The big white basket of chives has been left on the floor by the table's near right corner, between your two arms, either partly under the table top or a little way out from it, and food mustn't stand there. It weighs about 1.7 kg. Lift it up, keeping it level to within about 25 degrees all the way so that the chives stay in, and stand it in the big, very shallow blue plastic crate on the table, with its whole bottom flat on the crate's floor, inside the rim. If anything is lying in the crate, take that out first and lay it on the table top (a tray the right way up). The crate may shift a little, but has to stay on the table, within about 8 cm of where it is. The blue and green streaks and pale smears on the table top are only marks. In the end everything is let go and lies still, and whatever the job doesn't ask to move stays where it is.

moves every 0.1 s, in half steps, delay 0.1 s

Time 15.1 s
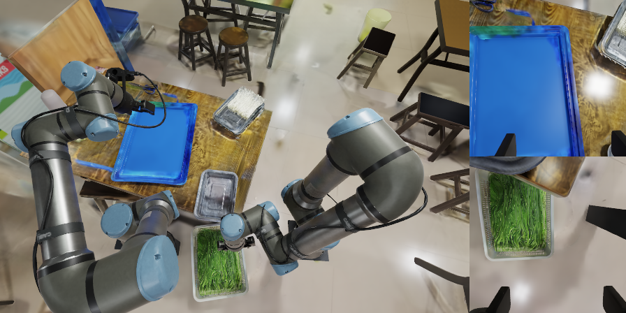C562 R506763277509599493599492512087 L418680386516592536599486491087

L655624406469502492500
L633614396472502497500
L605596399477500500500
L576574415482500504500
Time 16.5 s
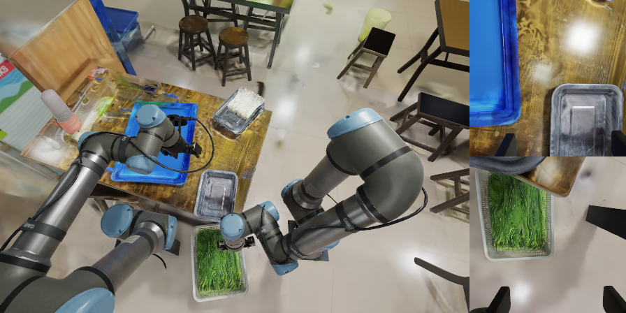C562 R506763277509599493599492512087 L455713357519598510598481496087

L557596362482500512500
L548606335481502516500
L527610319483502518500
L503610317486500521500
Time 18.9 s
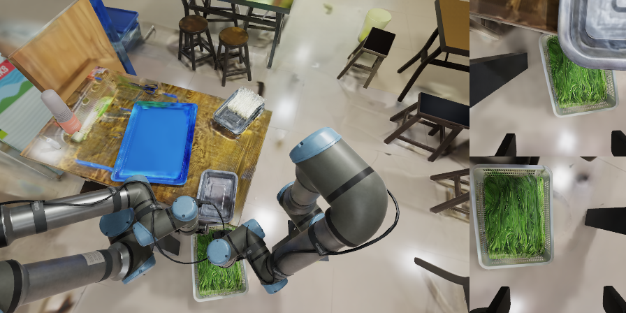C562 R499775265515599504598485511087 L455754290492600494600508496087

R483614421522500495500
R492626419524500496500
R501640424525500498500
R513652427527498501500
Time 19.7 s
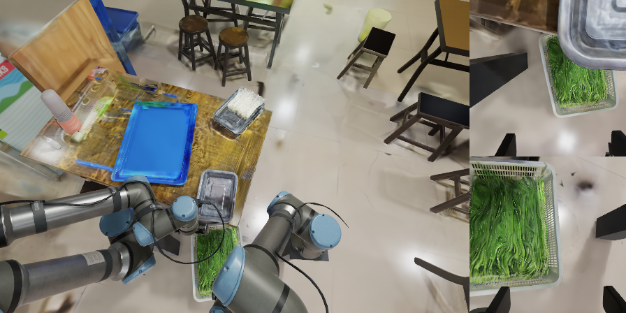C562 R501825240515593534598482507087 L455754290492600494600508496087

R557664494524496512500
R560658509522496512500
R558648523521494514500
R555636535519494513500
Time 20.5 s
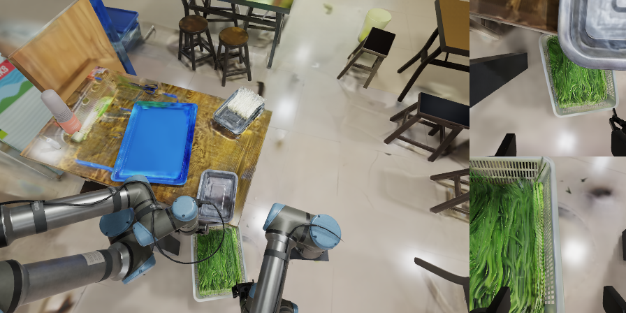C562 R520876246498583556599496510087 L455754290492600494600508496087

R518548534506498508500
R511528521503498505500
R504512509
R501502502
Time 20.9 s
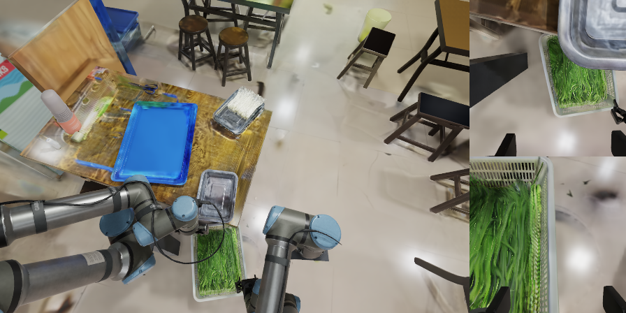C562 R523884252494581558599499512087 L455754290492600494600508496087

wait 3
L502502501
L506502500
L514506502501498502500
L523508500
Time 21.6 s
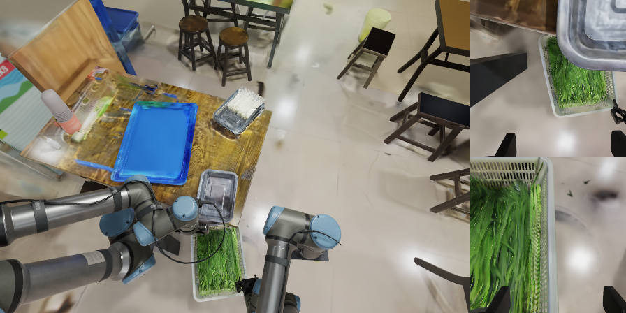C562 R523884252494581558599499512087 L456754290492600495600508497087

L531514500505498505500
L538518498505498505500
L545526495507498506500
L552534493507498506500
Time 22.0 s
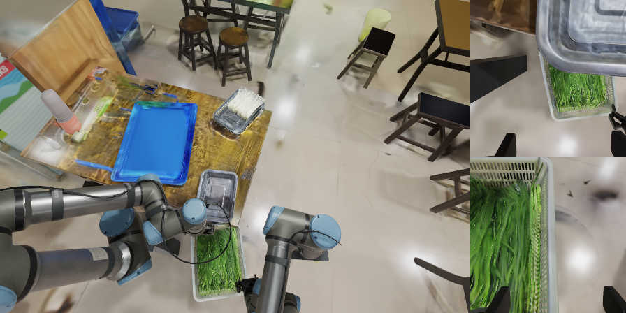C562 R523884252494581558599499512087 L462756290489599497599511498087

L557546486509498506500
L561558479509498506500
L562570469511498507500
L562582460511496505500
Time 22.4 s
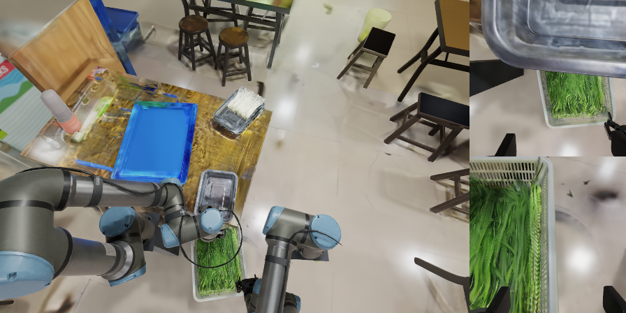C562 R523884252494581558599499512087 L473765288486599502599514501087

L560598452513496505500
L554612444514496504500
L544626435515498504500
L531638428516498502500
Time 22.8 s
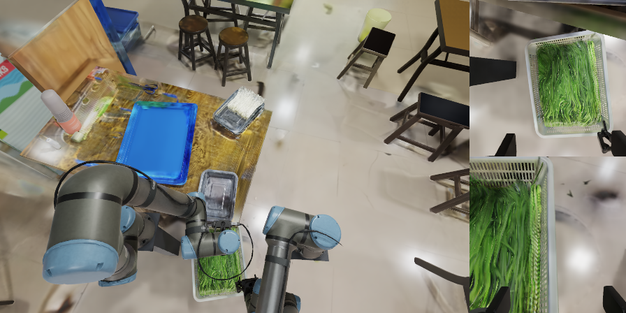C562 R523884252494581558599500512087 L484783279483598510598517505087

L516648422516498502500
L500658419516498500500
L482664419515498498500
L465668422516498496500
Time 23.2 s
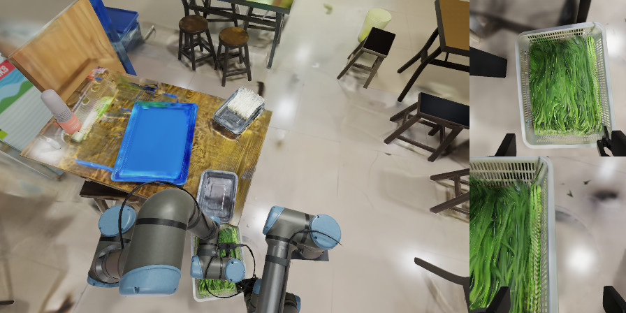C562 R523884252494581558599500512087 L487810265482597519598517508087

L448668429516498496500
L432666437516498496500
L419660448514498493500
L407652459514498493500
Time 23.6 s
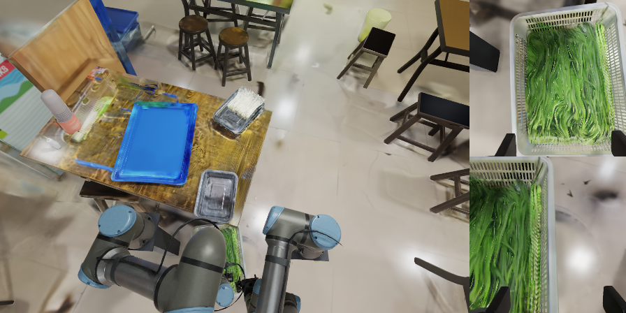C562 R523884252494581558599500512087 L478840253485595528599512511087

L402642472512500493500
L399630484512500493500
L400616494510500492500
L404604504508500492500
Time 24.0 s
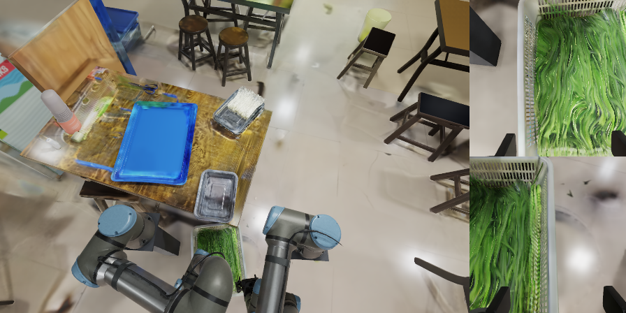C562 R523884252494581558599500512087 L461865248489593535599507512087

L413588510508500494500
L422572513506500493500
L437556512505500495500
L451542512
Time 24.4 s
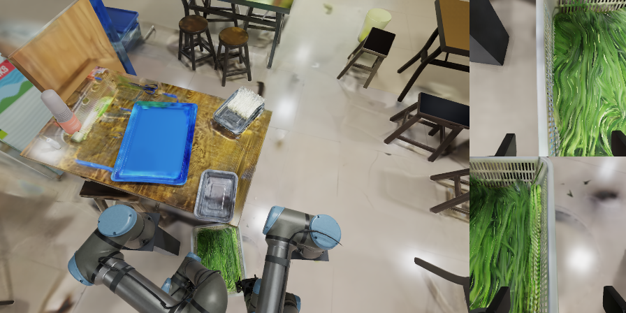C562 R523884252494581558599500512087 L446880249494592539599502513087

L471524509502500499500
L486510505
L495502503
hold
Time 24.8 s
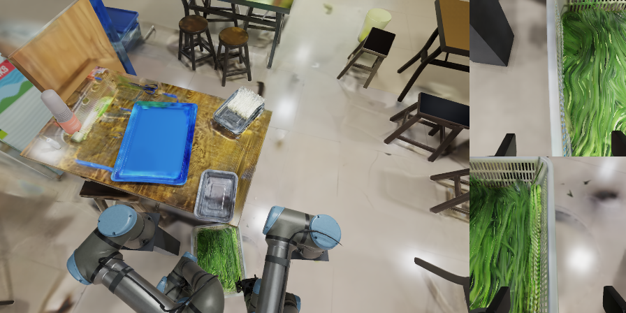C562 R523884252494581558599500512087 L441885250495591540599500513087

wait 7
R496508499 L504508491
R494516498 L508514484496500499500
R492524498 L512522478492500498500
R493524502 L509522480488500499500
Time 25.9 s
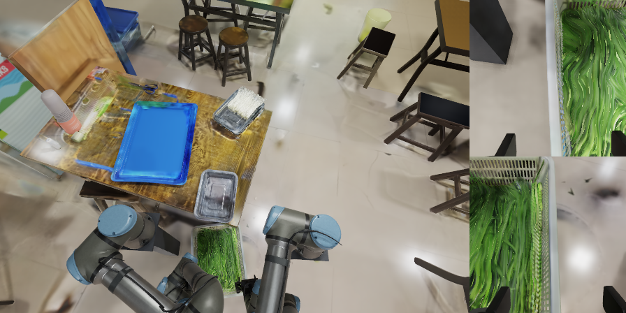C562 R522886251493581558599500512087 L442886249495592539599500513087

R493524502 L509524480484500498500
R493526504 L509524482482500497500
R493528502 L508526484478500496500
R493528502 L508526484476500498500
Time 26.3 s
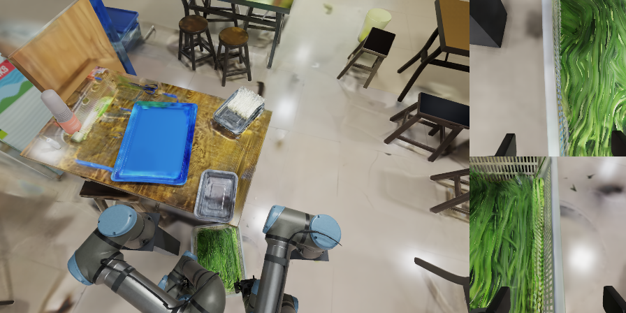C562 R521890251493581558599500512087 L443890245496595530599500512087

R495528503 L508526484474500497500
R497530505 L508528486472500497500
R497530503 L505528487474500497500
R497530503 L505530489474500497500
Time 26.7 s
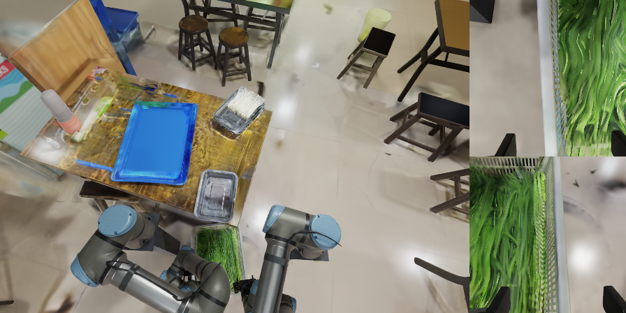C562 R520895251493581558599500512087 L444895243498599514599500512087

R497530503 L504528491480500499500
R498530506 L504528493484500498500
R501520504 L503518497492500500500
R501520504 L503518497
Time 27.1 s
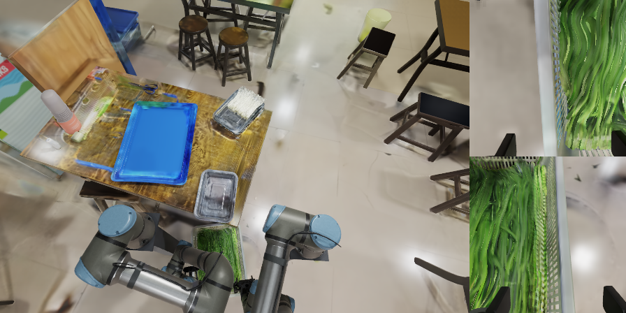C562 R519900251493581558599500512087 L445900241499600502599500512087

R501520504 L502518499498500499500
R501522504 L503520497
R501518504 L501518496
R499518504 L503516497
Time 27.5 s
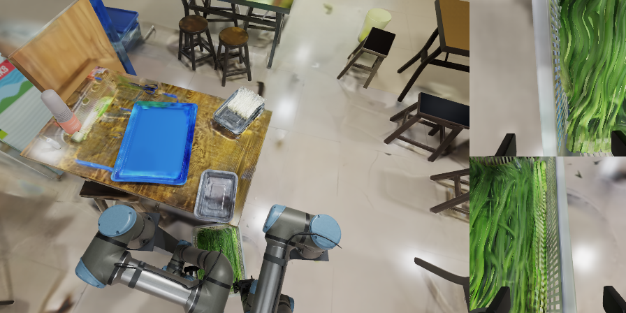C562 R519903251493581558599500512087 L445903241500600501599500512087

R499518504 L501518498
R501516504 L501514498
R501514504 L501514498
R501514504 L501512498
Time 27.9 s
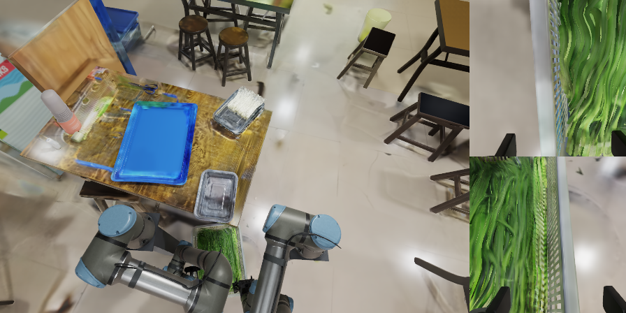C562 R519906251493581558599500512087 L445906241500600501599500512087

R501514504 L501512498
R502512507 L501510498
R501510504 L501508498
R501510504 L500508500
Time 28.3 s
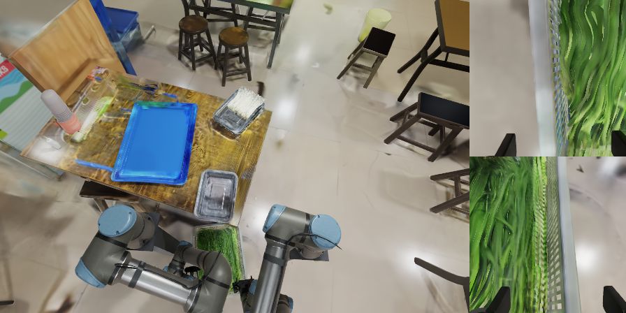C562 R519908251493581558599500512087 L445908241500600501599500512087

R501508504 L500506500
R502508507 L502506499
R501506504 L502506499
R501508502 L502506499
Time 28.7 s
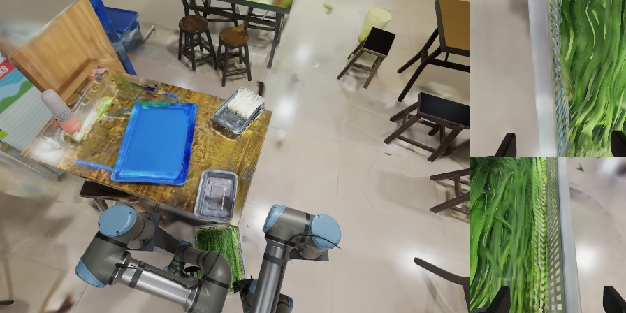C562 R519909251493581558599500512087 L445909241500600501599500512087

R501508504 L500506500
R501508504 L502506499
R501508504 L500506500
R501508504 L502506499
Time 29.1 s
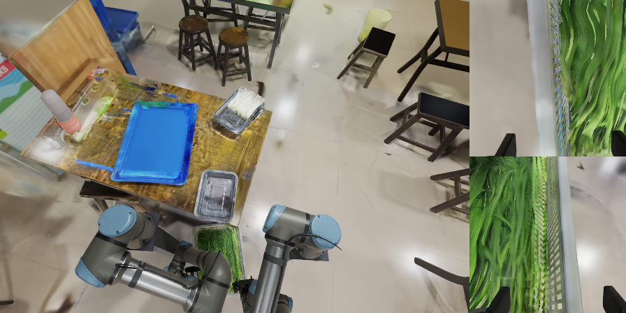C562 R519910251493581558599500512087 L445910241500600501599500512087

R501508504 L500506500
R501508504 L502506499
R501506504 L500506500
R502506507 L502506499
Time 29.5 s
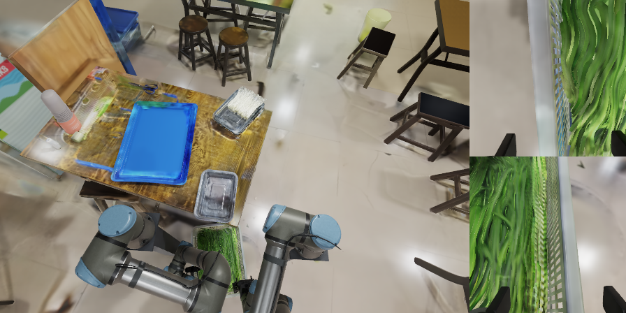C562 R519911250493581558599500512087 L445911241500600501599500512087

R501504504500500500460 L501504498498498499460
R501504504500500500460 L502502499498498499460
R501502502500500500460 L502500499498498499460
R501502504502500501460 L502500501500500500460
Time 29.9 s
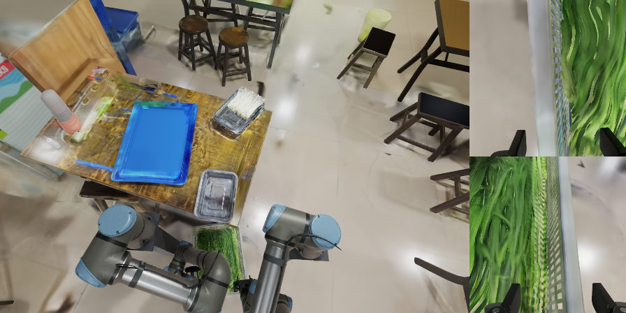C562 R519911251493581558599500512063 L445911241500600500599500513063

R501502504502500501460 L500500500500500500460
R499502502500500500460 L500500500500500500460
R499502502500500500460 L504500499500500500460
R499502502500500500460 L504500499500500500460
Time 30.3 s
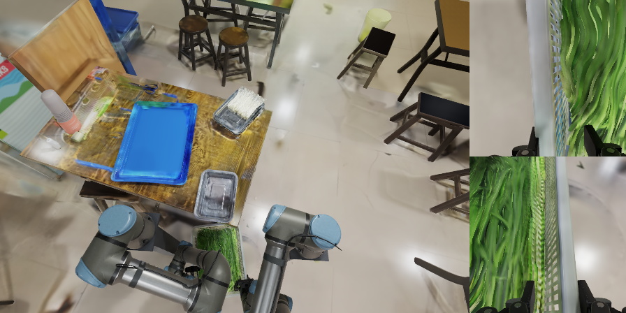C562 R519912251493581559599500512044 L445912241500600500599500512044

R499500502500500500460 L502500499500500500460
hold
hold
hold
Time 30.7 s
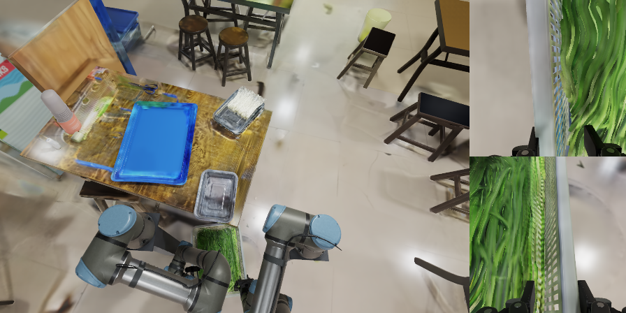C562 R519912251494581558599500512044 L445912241499600500599501512044

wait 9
R502496492 L507494489
R507492481 L509490480
R509488473 L512488470
R510488470 L512488470
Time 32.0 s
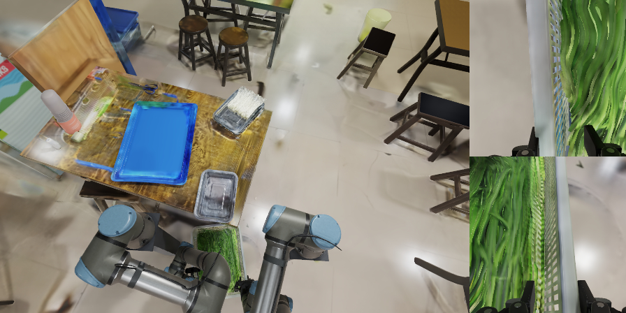C562 R520911249493581559599500512044 L445911239499600500599501513044

R510492470 L512492470
R513496468 L514496471
R513500468 L513498468
R513500468 L513498468
